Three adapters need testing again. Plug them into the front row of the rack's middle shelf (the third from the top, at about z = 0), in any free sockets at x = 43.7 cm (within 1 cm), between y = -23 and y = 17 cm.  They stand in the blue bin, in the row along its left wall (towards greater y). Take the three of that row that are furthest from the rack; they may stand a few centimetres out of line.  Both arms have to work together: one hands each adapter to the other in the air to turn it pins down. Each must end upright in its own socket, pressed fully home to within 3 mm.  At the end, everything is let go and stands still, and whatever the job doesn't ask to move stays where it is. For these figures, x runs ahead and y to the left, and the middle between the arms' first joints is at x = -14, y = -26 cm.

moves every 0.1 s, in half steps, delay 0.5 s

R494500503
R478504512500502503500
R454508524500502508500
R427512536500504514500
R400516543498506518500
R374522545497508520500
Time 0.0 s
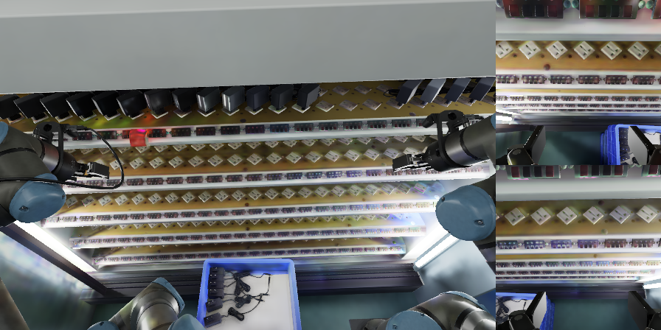C548 R611635367498588548600500504088 L389635362500588547600498504088

R350528543495508521500
R332532535492508524500
R315534523492508527500
R302538509488508528500
R292542490487510527500
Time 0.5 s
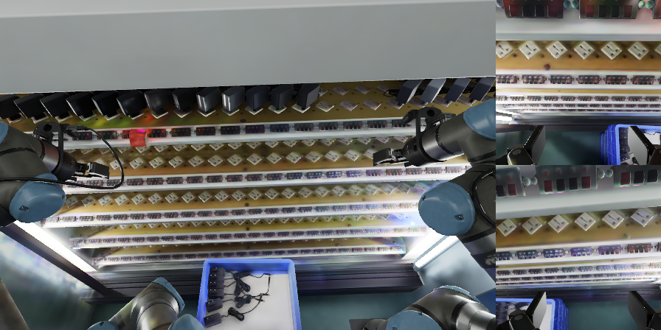C548 R596637374492587548600509501088 L389635362500588547600498504088

R289546472484510526500
R289546452484510526500
R295550435480508525500
R307548421478508521500
R323548409478508518500
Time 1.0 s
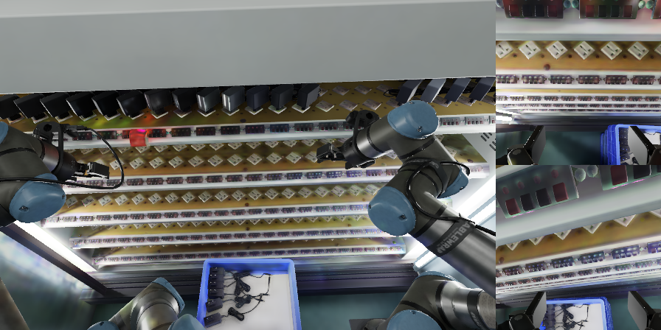C548 R556645379477587543596528493088 L389635362500588547600498504088

R340544404480508516500
R363540404481508515500
R386536409483506511500
R410532420486504508500
R435524437489504505500
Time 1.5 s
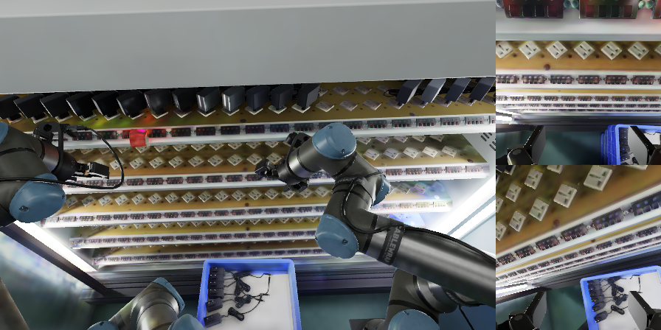C548 R510656367463587532588544481088 L389635362500588547600498504088

R460516461493502504500
R483506483
R496502496
hold
hold
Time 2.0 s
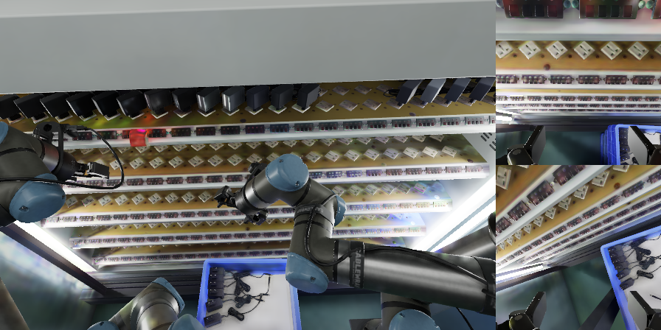C548 R483664347456587523582549470088 L389635362500588547600498504088

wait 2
R494506500499502501500
R483520497496506501500
R465544489492510500500
R448570483486516500500
R436596476482522501500
R426618468479528501500
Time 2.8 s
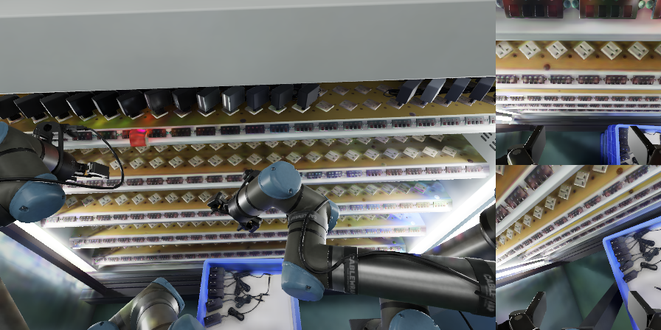C548 R479665343455587521581549469088 L389635362500588547600498504088

R422638458476532501500
R423656451473536498500
R431670444473538498500
R438682438472540496500
R451690431472544496500
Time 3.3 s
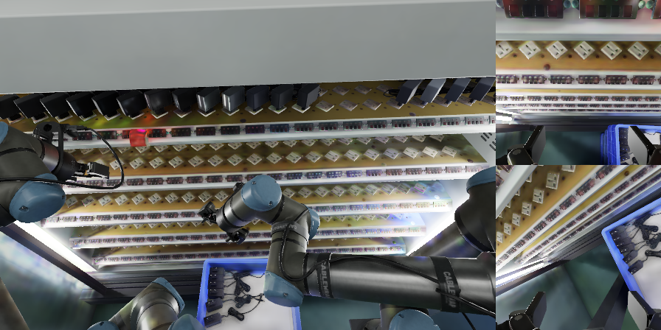C548 R469679340457589518576546455088 L389635362500588547600498504088

R465696428470544495500
R482696426473544495500
R496692426475544494500
R512682428478544494500
R522670433479542492500
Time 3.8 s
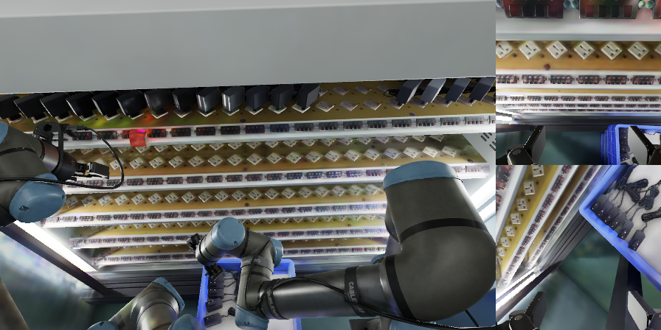C548 R453716328462592511559533426088 L389635362500588547600498504088

R531654440482538492500
R537636446483534494500
R538616456486528494500
R535594464489524494500
R528568474493518496500
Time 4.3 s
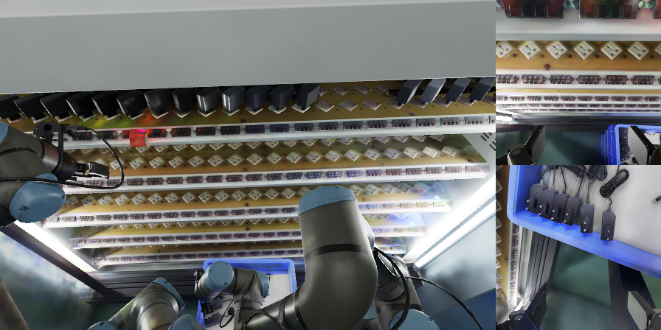C548 R451759311469595504530514406088 L389635362500588547600498504088

R517540483496512498500
R509518495
R503506500
hold
hold
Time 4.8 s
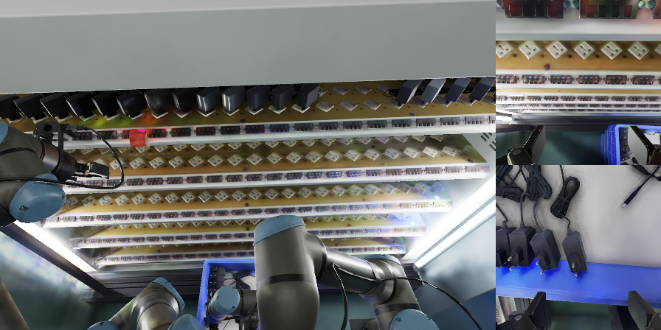C548 R458786301474596500507502400088 L389635362500588547600498504088

hold
R496510507500492500460 L500500500500500500467
R490518512500482500460 L500500500500500500467
R487522515500478500460 L500500500500500500468
R487522515500480500460 L500500500500500500484
R488524517500480500469
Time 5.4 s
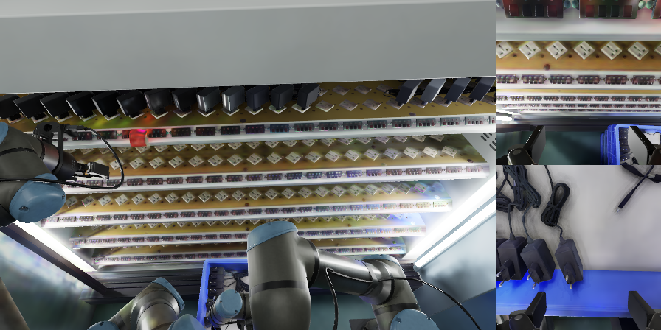C548 R460789299474597500503500400088 L389635362500588547600498504088

R487524518500480500479
R488522517500480500494
R487522515500480500500
R488522514500480500500
R493514510500488500500
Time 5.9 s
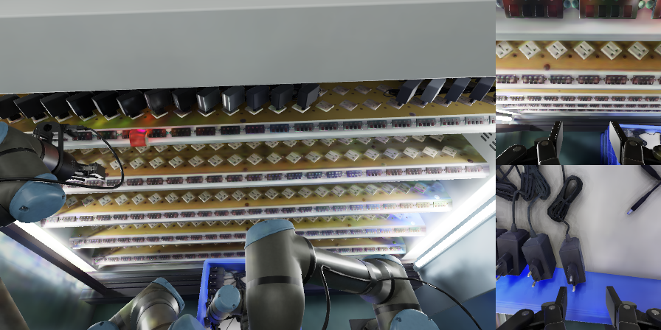C548 R458793302474597496516500401039 L389635362500588547600498504054

R496514504
R494516500
R493520498
R493518498
R496516498
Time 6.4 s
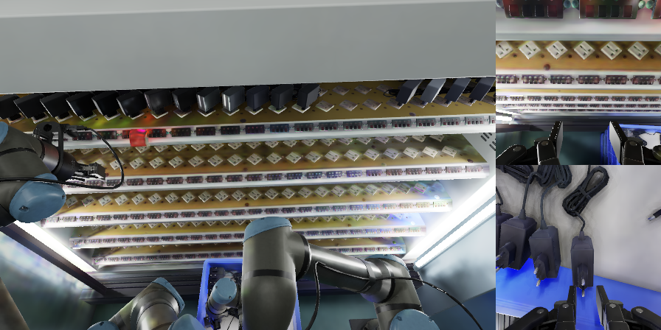C548 R455798305475597492531500405025 L389635362500588547600498504054

R494514500
R496514498
R494512500
R496512498
R496508498
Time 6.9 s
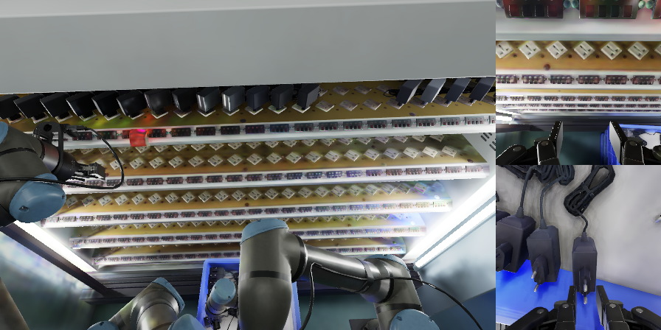C548 R454802305475597492532500405025 L389635362500588547600498504054

R497508500
R497508500
R497508500
R497506500
R497506500
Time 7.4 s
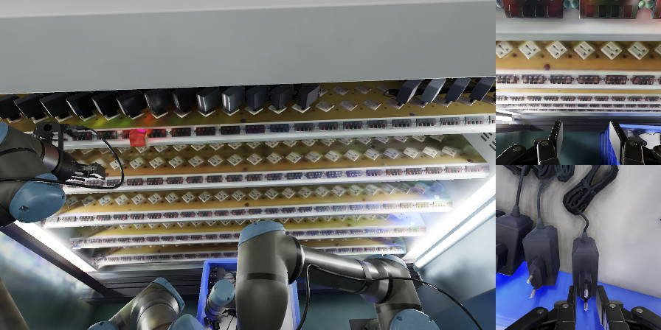C548 R454805305475597492532500405025 L389635362500588547600498504054

R497506500
R497506500
R497504500
R497504500
R497506500
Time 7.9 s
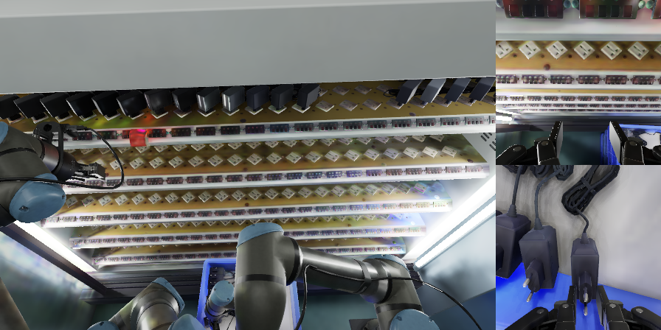C548 R453806305475597492532500405025 L389635362500588547600498504054

R497506500
R497506500
R497504500
R497504500
R497502500
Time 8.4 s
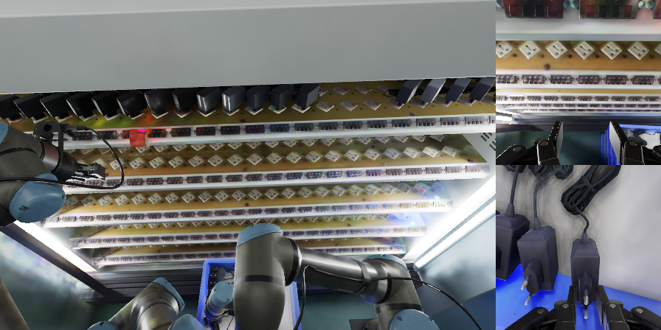C548 R453808305475597492532500405025 L389635362500588547600498504054

hold
hold
hold
hold
R500502500500500500475
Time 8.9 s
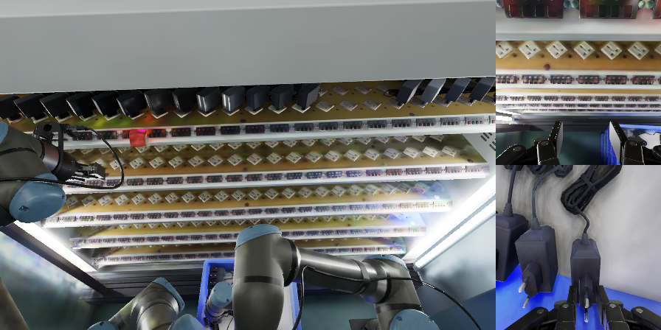C548 R453809305475597492532500405025 L389635362500588547600498504054

R500502500500500500475
R500502500500500500476
R500500500500500500486
R500500500500500500486
R500500500500500500486
R503488500
R506478500
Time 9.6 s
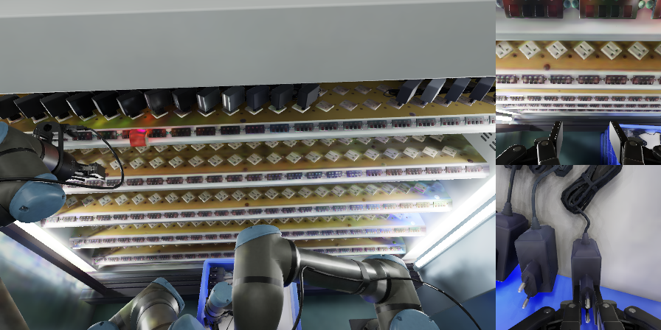C548 R452809305475597492532500405015 L389635362500588547600498504054

R507466502
R506466500
R506464500
R504472502
R504472502
R504470502
R507464502
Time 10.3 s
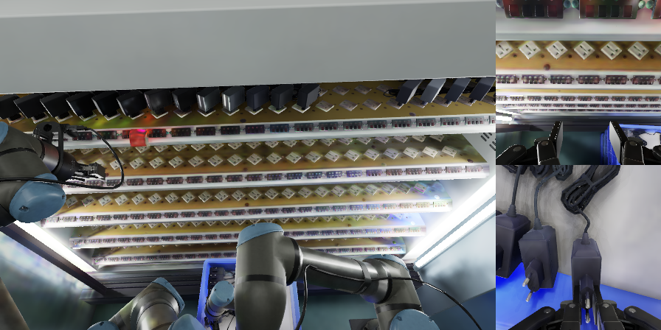C548 R454805305475597492532500405014 L389635362500588547600498504054

R507464502
R507466502
R506474500
R503486500
R500494500
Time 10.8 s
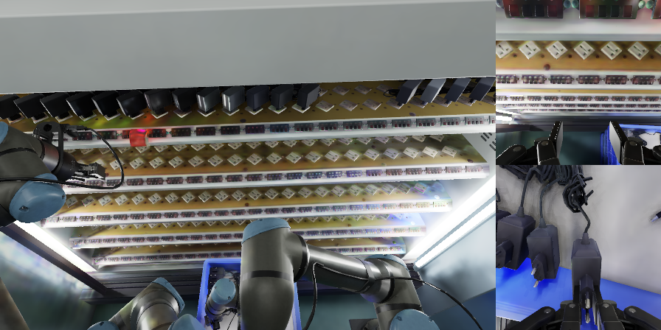C548 R455799305475597492532500405014 L389635362500588547600498504054

hold
hold
hold
hold
hold
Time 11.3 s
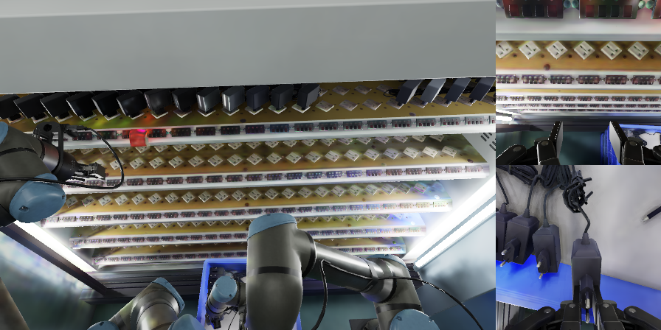C548 R456794305475597492532500405014 L389635362500588547600498504054

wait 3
R503490509497500500490
R513464531493502504490
R531424564486506511490
R553382596478508518490
R575346619474510528490
R601318630472512535490
R625300629476514542490
R648290619482514548490
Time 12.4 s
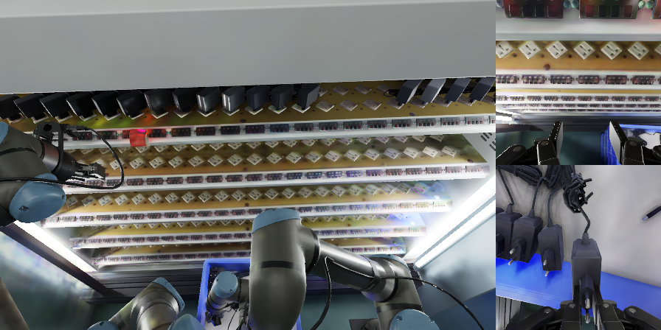C548 R457789308474596489531498405014 L389635362500588547600498504054

R666290599489512552490
R675298574496512554490
R670312548503512550490
R656338523507512545490
R634368505509510538490
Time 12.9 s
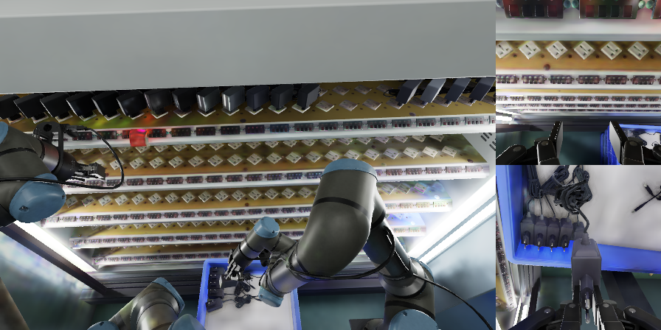C548 R478752335450583475525486404014 L389635362500588547600498504054

R602404494509508530490
R562440493507504519490
R527474496504502507490
R507494499
hold
